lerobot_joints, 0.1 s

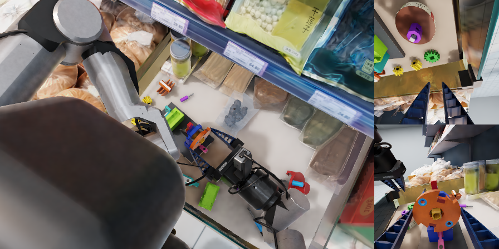R joints -23 -39 47 -61 -161 64 142, 324 -30 101, 18 98 0, 98 -18 -11, 81. L joints -89 28 -101 -123 73 97 77, 219 159 106, 15 47 -87, -96 29 -1, 20. Camera 112 -112 886, 28 18 -94, 54 -84 0
{"right_j1.pos": -23.4, "right_j2.pos": -39.5, "right_j3.pos": 47.5, "right_j4.pos": -61.4, "right_j5.pos": -160.6, "right_j6.pos": 64.2, "right_j7.pos": 142.0, "right_grip.pos": 80, "left_j1.pos": -89.5, "left_j2.pos": 28.2, "left_j3.pos": -100.6, "left_j4.pos": -123.4, "left_j5.pos": 73.1, "left_j6.pos": 97.0, "left_j7.pos": 77.3, "left_grip.pos": 20}

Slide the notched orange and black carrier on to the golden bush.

{"right_j1.pos": -23.5, "right_j2.pos": -39.3, "right_j3.pos": 47.5, "right_j4.pos": -61.4, "right_j5.pos": -160.5, "right_j6.pos": 63.9, "right_j7.pos": 141.9, "right_grip.pos": 40, "left_j1.pos": -89.5, "left_j2.pos": 28.2, "left_j3.pos": -100.6, "left_j4.pos": -123.4, "left_j5.pos": 73.1, "left_j6.pos": 97.0, "left_j7.pos": 77.3, "left_grip.pos": 19}
